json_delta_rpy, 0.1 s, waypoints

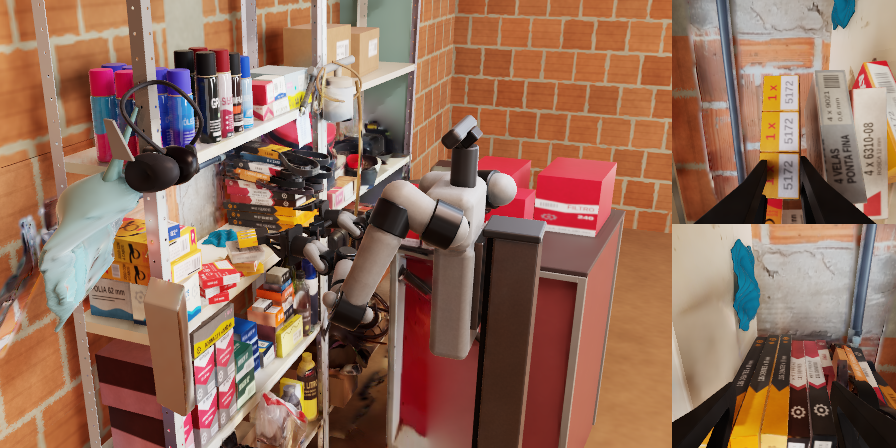R 573 -275 88, 99 7 -10, 10 0 100, 59. L 564 -65 99, 98 -18 -1, -1 0 -100, 19. Base. Camera -295 1605 825, 35 -87 -34, -93 -37 0

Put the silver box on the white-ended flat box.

{"right": {"position": {"x": 0.1, "y": 0.3, "z": 0.9}, "rotation": {"roll": 0.0, "pitch": -0.5, "yaw": 0.2}}, "left": {"position": {"x": 0.0, "y": 0.0, "z": 1.0}, "rotation": {"roll": 0.0, "pitch": 0.4, "yaw": 0.1}, "grip": 0.09}}
